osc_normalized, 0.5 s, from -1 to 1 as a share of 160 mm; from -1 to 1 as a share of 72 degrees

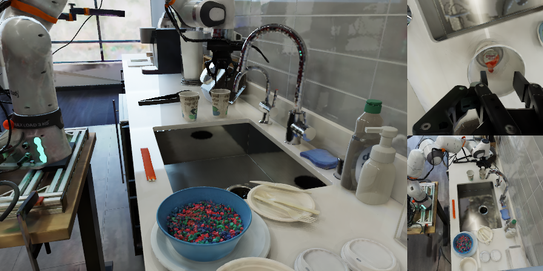R 620 288 144, 0 0 -100, -96 26 0, 39. Camera 277 -892 403, 21 91 -37, 97 -22 0

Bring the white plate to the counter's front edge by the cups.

[-0.239, -0.232, 0.067, 0.072, -0.024, -0.196, 0.12]
